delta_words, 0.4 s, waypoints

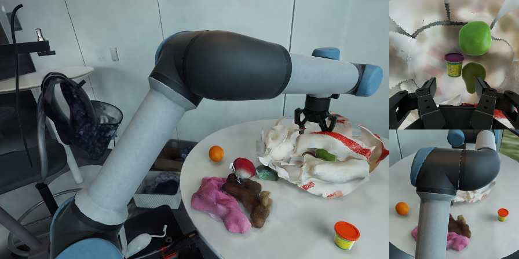R 405 398 699, 0 100 1, 70 0 -71, 60. Camera 546, -4 44 90, 100 9 0

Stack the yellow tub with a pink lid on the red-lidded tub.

R left 1 down 10 tipaway 0 close 1
